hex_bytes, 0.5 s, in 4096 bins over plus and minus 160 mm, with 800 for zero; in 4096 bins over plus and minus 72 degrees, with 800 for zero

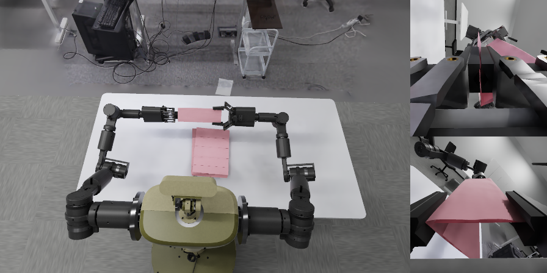R 61 1009 641, -100 1 3, 2 -71 70, 62. L -91 1041 662, 100 -1 -3, -1 -99 13, 1. Camera 1379, 2 89 46, 100 -2 0

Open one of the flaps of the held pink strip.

7F07E67F58007FC8040198008008008008017FAFFF
